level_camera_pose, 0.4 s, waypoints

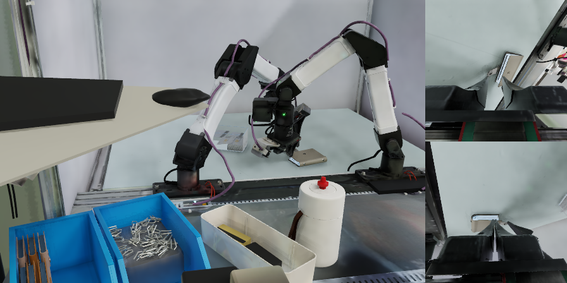R 251 503 1244, 5 97 24, -65 -15 74, 0. L 282 498 1326, 53 80 -28, 54 -58 -61, 31. Camera 534, 0 35 94, 100 0 0
R563626561505597524435485574000 L570624581553580472554442439031

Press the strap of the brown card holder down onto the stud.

R565626565513595529448482583000 L569622578549578461548438438030
